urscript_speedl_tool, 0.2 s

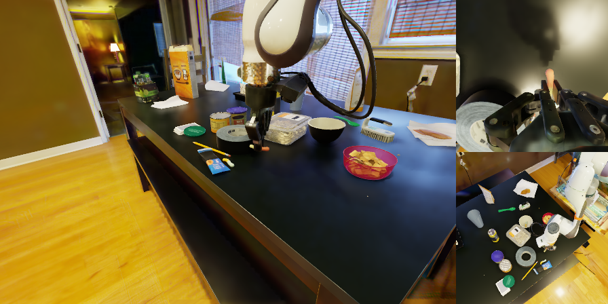R 70 257 544, -2 100 3, -47 2 -88, 12. Camera 324, -3 45 89, 100 6 0

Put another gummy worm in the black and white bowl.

speedl(in_tool([0.001, 0.000, 0.008, -0.01, 0.01, 0.01]), a=5)
rq_move(255)
